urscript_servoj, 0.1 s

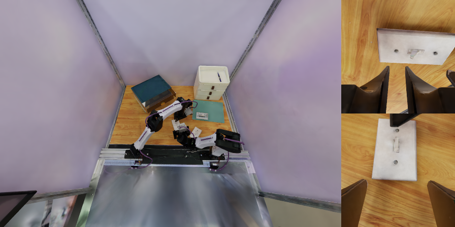R joints 75 87 23 27 51 27, 198 -43 49, 88 29 -37, 33 -94 4, 85. L joints -49 140 131 -82 0 20, 295 -16 65, -1 1 -100, -93 -36 1, 19. Camera -158 25 954, 50 1 -86, 2 -100 0
servoj([1.3083, 1.5145, 0.4021, 0.4758, 0.8853, 0.4773]) # right
rq_move(2) # right
servoj([-0.8566, 2.4377, 2.2792, -1.4226, -0.0003, 0.3447]) # left
rq_move(197) # left

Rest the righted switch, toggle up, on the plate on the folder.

servoj([1.3192, 1.5377, 0.4076, 0.5299, 0.9528, 0.4983]) # right
rq_move(0) # right
servoj([-0.8616, 2.4423, 2.2906, -1.4252, -0.0073, 0.3544]) # left
rq_move(198) # left
